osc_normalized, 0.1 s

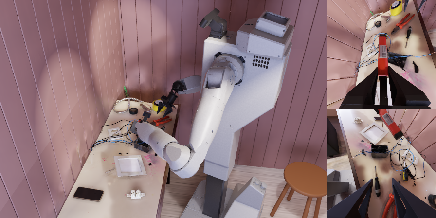R 429 -13 152, 22 74 -64, 97 -13 19, 45. L 445 239 193, 52 -56 -64, -85 -32 -41, 25. Base. Camera -360 1457 1335, 38 -73 -56, -89 -46 0

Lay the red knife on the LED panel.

[-0.004, -0.007, -0.018, -0.009, 0.016, 0.013, -0.01, -0.026, 0.022, -0.034, -0.033, 0.017, 0.041, 1.00, 0.000, 0.000, 0.000]
